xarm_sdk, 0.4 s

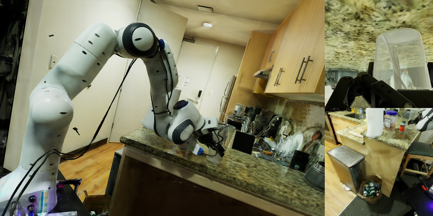R 715 -196 51, 80 -21 -56, 26 97 1, 82. Camera -211 -669 341, 71 69 -15, 70 -66 26
arm.set_servo_cartesian([715.2, -195.8, 51.1, 179.5, 56.2, 164.6])
arm.set_gripper_position(798)

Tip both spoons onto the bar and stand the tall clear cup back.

arm.set_servo_cartesian([672.4, -171.6, 97.7, 180.2, 45.0, 165.3])
arm.set_gripper_position(413)
